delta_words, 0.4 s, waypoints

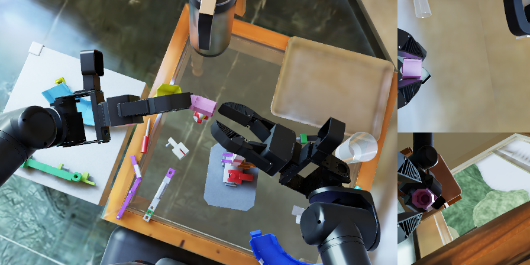R 40 779 176, -87 -18 46, 32 50 80, 42. L -22 774 208, 98 -18 12, -15 -96 -23, 31. Camera 1086, 0 98 19, 100 0 0

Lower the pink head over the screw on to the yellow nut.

R right 31 down 1 away 2 tipnear 3 ccw 3 close 11 L right 0 close 31
